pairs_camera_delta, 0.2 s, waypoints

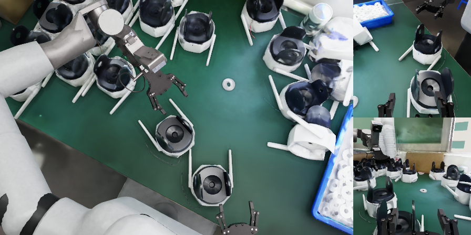R 156 234 783, -10 -97 20, 99 -10 2, 70. L -9 -44 830, 57 74 35, -76 64 -14, 70. Camera 965, 0 -21 -98

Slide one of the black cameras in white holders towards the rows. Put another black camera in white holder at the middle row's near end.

R: position x=-3 y=-12 z=+13 rotation rx=-0.5 ry=-0.2 rz=+0.0 grip=-30 | L: position x=+7 y=+15 z=+10 rotation rx=+0.1 ry=+0.0 rz=-0.5 grip=-30
